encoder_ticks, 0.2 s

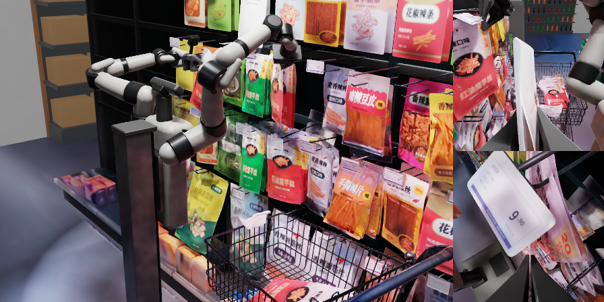R joints -24 146 33 -101 106 44 -81, 438 -183 1403, 33 60 -73, 85 -53 -4, 1. L joints -95 107 -62 -126 102 10 -77, 302 120 1375, 3 -100 -6, -100 -3 0, 13. Torso joints 599. Base. Camera -883 -1586 1768, 57 75 -34, 80 -60 0
1774,3709,2418,899,3253,2552,1121,1,965,3260,1339,618,3212,2166,1176,13,599,0,0,2048

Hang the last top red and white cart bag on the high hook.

1780,3704,2421,889,3269,2552,1157,0,965,3260,1339,618,3212,2166,1176,0,599,0,0,2048
